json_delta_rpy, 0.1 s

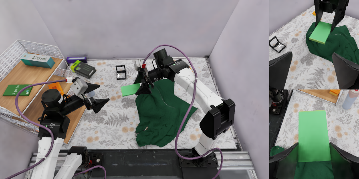R 296 16 278, -17 91 -38, 98 17 -3, 56. L 231 167 343, 60 -79 -7, -80 -60 -3, 83. Camera -121 7 903, 55 2 -84, 0 -100 -3

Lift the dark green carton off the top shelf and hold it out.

{"right": {"position": {"x": 6.2, "y": -11.1, "z": -4.3}, "rotation": {"roll": 0.0, "pitch": 0.3, "yaw": -2.2}, "grip": 0.17}, "left": {"position": {"x": 2.5, "y": 4.7, "z": 4.1}, "rotation": {"roll": 0.0, "pitch": 0.2, "yaw": 2.6}}}
